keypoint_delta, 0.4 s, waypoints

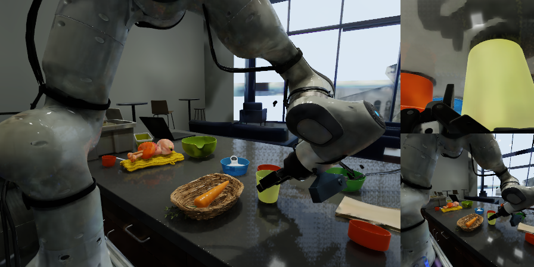R 204 295 617, -41 70 58, -83 -2 -56, 88. Camera 342, 0 20 98, 100 2 0

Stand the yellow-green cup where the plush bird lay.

R524442467500501499500500499
